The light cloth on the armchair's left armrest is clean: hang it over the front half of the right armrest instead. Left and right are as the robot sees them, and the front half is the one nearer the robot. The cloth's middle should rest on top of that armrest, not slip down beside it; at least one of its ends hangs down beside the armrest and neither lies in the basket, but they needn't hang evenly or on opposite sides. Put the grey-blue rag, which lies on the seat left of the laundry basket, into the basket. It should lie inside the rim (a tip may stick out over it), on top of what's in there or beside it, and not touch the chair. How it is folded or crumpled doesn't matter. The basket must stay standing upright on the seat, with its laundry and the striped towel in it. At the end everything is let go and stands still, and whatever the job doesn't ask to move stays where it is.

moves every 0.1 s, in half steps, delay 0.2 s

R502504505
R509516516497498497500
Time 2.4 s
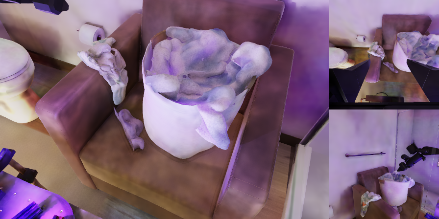C549 R440563372527568568593499464086

R520536533492494493500
R529558549487490489500
R538578560486488486500
R543596564483486483500
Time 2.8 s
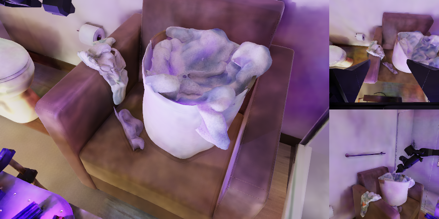C549 R444570378527570566595493468086

R544618567479484482500
R548636562477482481500
R546650555477478481500
R544664543477476481500
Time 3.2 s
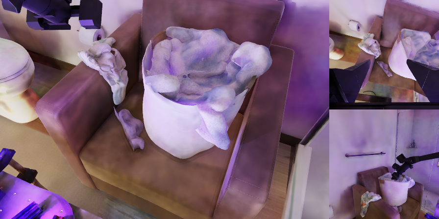C549 R452593390528576559596479481086

R537674528475476481500
R534678512475476481500
R526676499474476482500
R519674483476476485500
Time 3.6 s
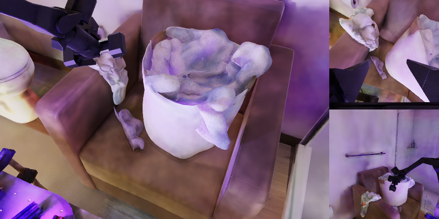C549 R460628396528582551594466502086

R511664470478476486500
R506650460479476488500
R500630458480478491500
R496610458484482492500
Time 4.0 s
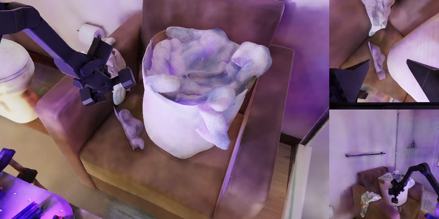C549 R461661390528586542588460525086

R493588461487486493500
R494564468491490495500
R496536482494494498500
R500514494
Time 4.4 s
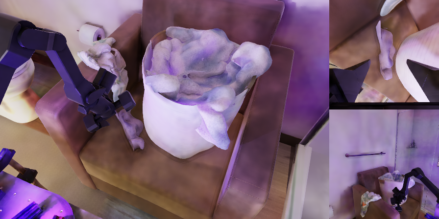C549 R460677383527589537584459537086

hold
hold
hold
hold
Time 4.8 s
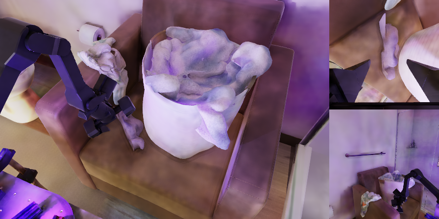C549 R460681381527589536583460539086

R502510507
R506518513
R507524515
R507524515
R508524513
R506526513
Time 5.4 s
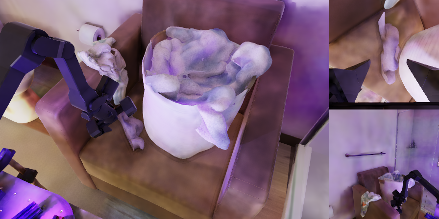C549 R461685384527589536583459539086

R505526515
R507524515
R506522513
R504520512
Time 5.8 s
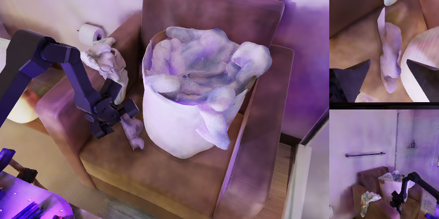C549 R463690386527589536583459539086

R505518510
R505516510
R504514508
R504514508
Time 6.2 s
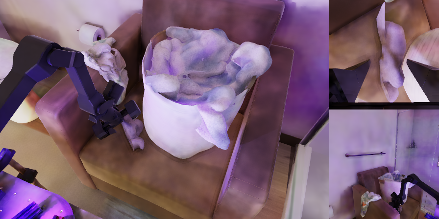C549 R463694388527589536583459539086

R504512508
R504510506
R502508505
R502508505
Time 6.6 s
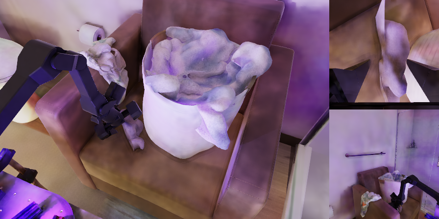C549 R464696390527589536583459539086

R502508505
R502508505501500498500
R501508504
R502506505
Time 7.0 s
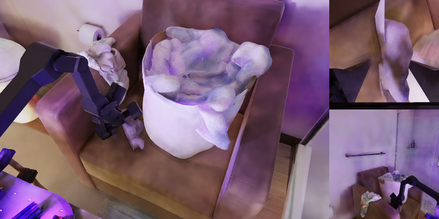C549 R465698390527589536583459539086

R502508505
R502508505
R501508503
R501508503
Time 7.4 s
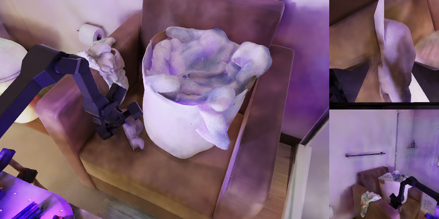C549 R465700391527589536582459539086

R502506505
R502508505
R501504503
hold
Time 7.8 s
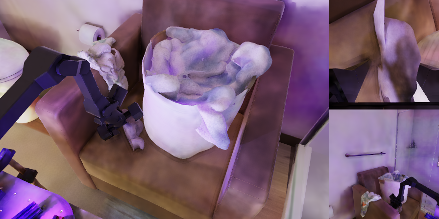C549 R465701392527589536582459539086

hold
hold
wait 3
R499500502500500500460
R500502500500500500460
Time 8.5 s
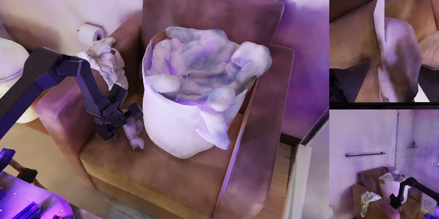C549 R465701392527589536582459539086

R502500501500500500460
R500500500500500500460
R501502498498500499462
R501502498500500500467
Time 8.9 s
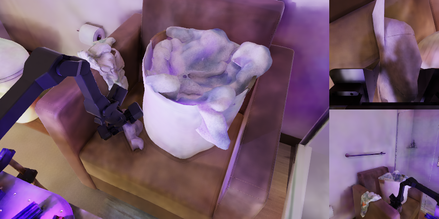C549 R465701392527589536582459539033

R502500501500500500470
R501500498500500500472
R500500500500500500473
R500500500500500500474
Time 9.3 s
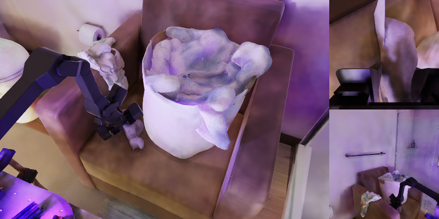C549 R465701392527589536582459539027

R502500501500500500474
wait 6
R499496502
R501480509
R502464513503498499490
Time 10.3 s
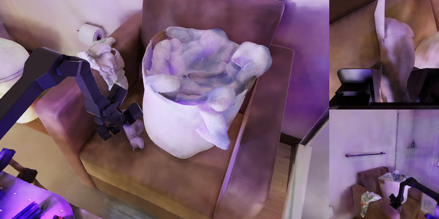C549 R465701392527589536582459540026

R501444520
R499424527505498498490
R499402534506498496490
R499388534508496494490
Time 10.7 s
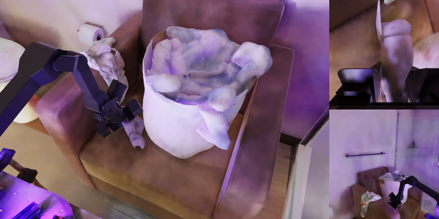C549 R464693394526590536582460540025

R493376531508496494490
R484372520508496496490
R476366513507496498490
R473360503508496496490
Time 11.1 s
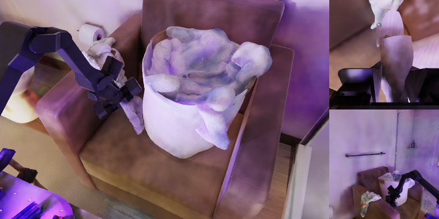C549 R464669401530586542579454540025

R468356495508496496490
R464358483508494496490
R459360473510494497490
R457366461510496497490
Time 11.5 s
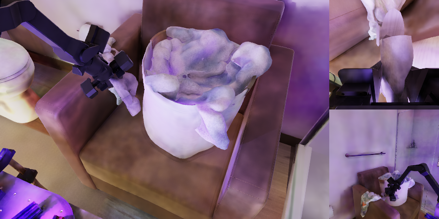C549 R459641401530583547577450539024

R453372453510496495490
R450384444508494496490
R451392436508494496490
R451406429508494496490
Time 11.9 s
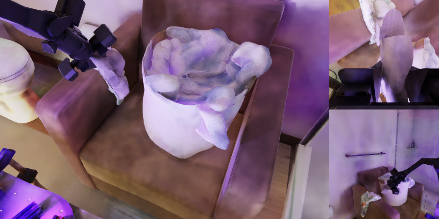C549 R452617394531579553575445537024

R454418426510496497490
R456430427510496497490
R458442428509496499490
R462454429507496498490
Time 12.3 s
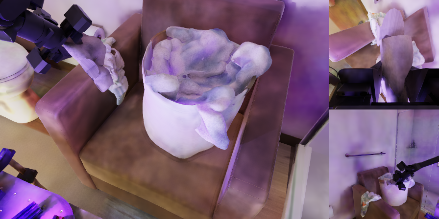C549 R443598381531575559572441536024

R464464434507496498490
R470474441507496498490
R475480446504496499490
R477486456504496499490
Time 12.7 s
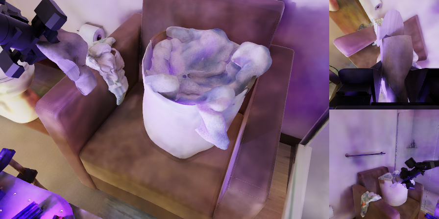C549 R435588366531570564570438534024

R482490466
R487494476503498499490
R493496485
R496498492
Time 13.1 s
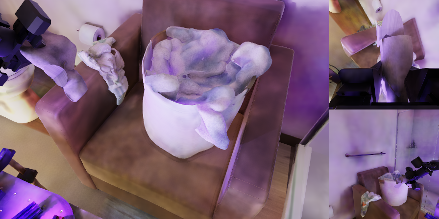C549 R432586360531569566569436534024

R496500499
hold
hold
hold
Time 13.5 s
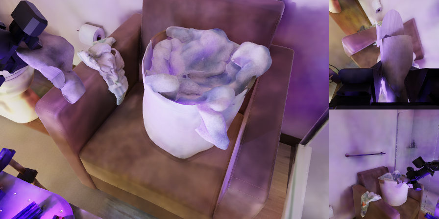C549 R432585358531568566569436534024

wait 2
R501496503502502501490
R511488510502506505490
R524478521504512508490
R537470534504520512490
R545464546505524515490
R561460556506530519490
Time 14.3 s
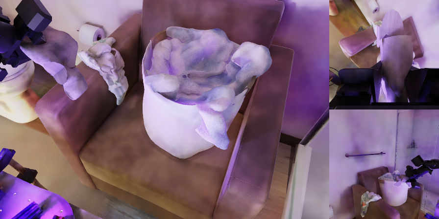C549 R436582362533568565574438527024

R576460561510534520490
R590464568511538523490
R604474571511540523490
R617478571515542524490
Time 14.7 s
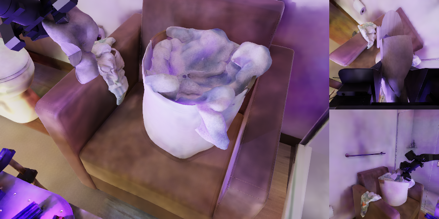C549 R448576372538569561584447508024

R628492565514544526490
R636504559515544524490
R641516550517544525490
R646528537517544523490
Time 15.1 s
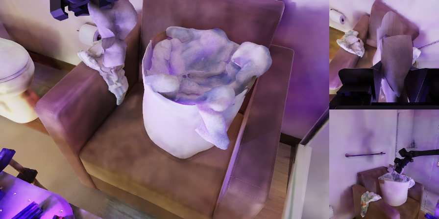C549 R472573386544571555590462476024

R644534526518542521490
R635544514516540521490
R623548506515538518490
R611548497514534515490
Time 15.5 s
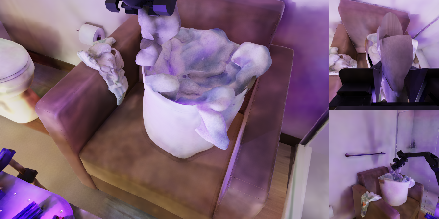C549 R504582392550573548580482443024

R594548493512528515490
R576540489511522512490
R555530490508516507490
R532518494505510504490
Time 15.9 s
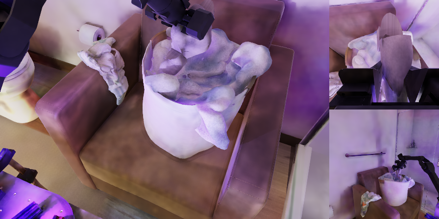C549 R524592390552574543567495426024

R511510500
hold
hold
hold
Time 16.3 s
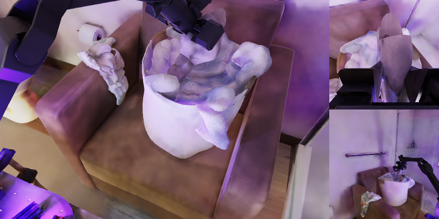C549 R528595390553574542564497423024

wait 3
R500514500497500503490
R498524499
R500526500497500503490
R501522498497500503490
R500518500
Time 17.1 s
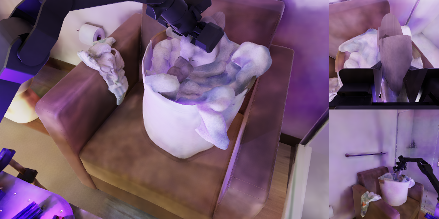C549 R527598390551576541564497424023

R500516500497500503490
R500518500
R500516500497500503490
R498522499
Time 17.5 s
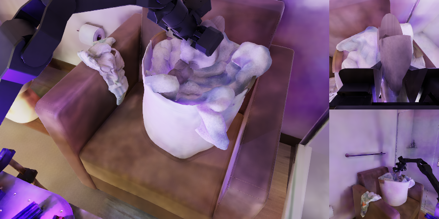C549 R527600390551576540564497424023

R499520497
R498522499496498505490
R498520499496498505490
R499518497
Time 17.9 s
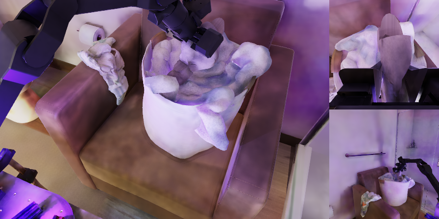C549 R528601390550577540564497424023

R499518497
R499518497
R499520497497500503490
R499520497
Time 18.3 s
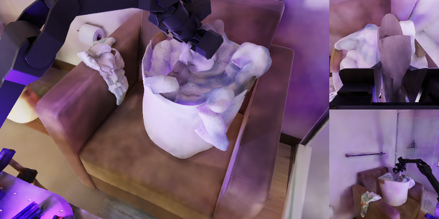C549 R528602390550577540565498424023

R498524499496500505490
R497526497494500504490
R497526497494500504490
R497526497496500505490
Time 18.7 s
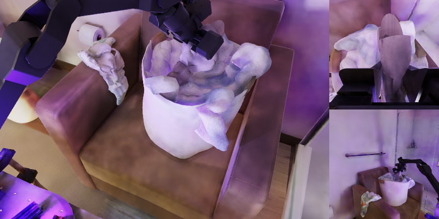C549 R528603390550577540565498424023

R496530499496500505490
R497528497496500505490
R497524497496500505490
R497522497496500505490
R497522497494500504490
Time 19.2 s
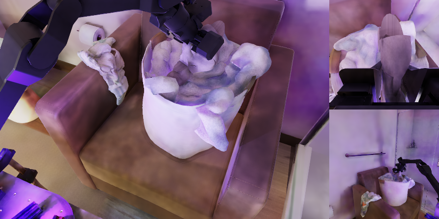C549 R528603391550577540565497424022

R497524497496500505490
R499518497
R500502500
R502492501
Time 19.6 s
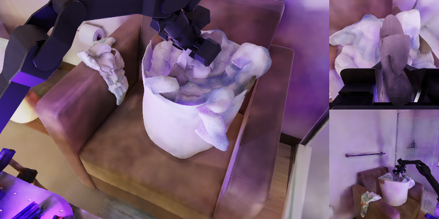C549 R527609389546581537565498424021

R500496500
hold
hold
R500500500498500499540
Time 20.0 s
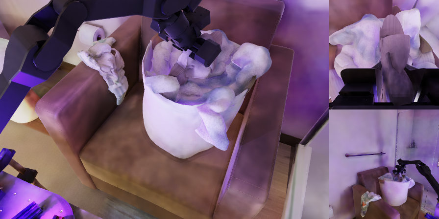C549 R527609389546581537565498424020

R500500500498500499540
R499498502500500500540
R500502500500500500540
R500502500500500500521
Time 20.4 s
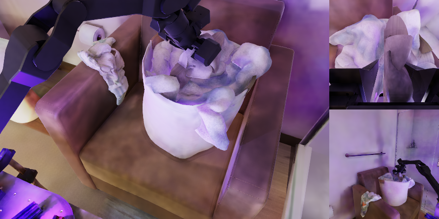C549 R527609390546581537565497424065

R501500498500500500510
hold
hold
hold
